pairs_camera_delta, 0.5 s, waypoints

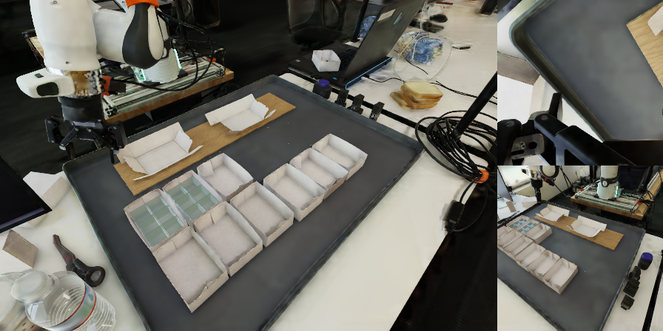R -371 -12 578, -17 83 53, 98 7 19, 88. Camera 469, 1 -70 -72

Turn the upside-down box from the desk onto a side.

position x=-73 y=+1 z=-16 rotation rx=-10.2 ry=+9.6 rz=+0.8 grip=+1
